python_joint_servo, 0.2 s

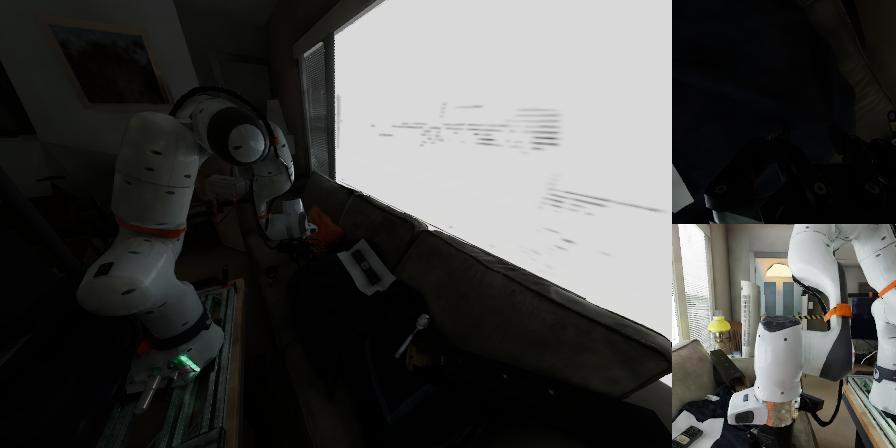R joints 2 28 29 -138 -50 158 14, 384 275 171, 7 -4 -100, -87 49 -8, 49. Camera 270 -455 794, 31 82 -48, 93 -36 0
arm.servo_j([0.034, 0.490, 0.498, -2.417, -0.869, 2.762, 0.247])
arm.gripper.move(0.049)

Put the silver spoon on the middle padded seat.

arm.servo_j([-0.043, 0.467, 0.496, -2.418, -0.832, 2.783, 0.193])
arm.gripper.move(0.048)
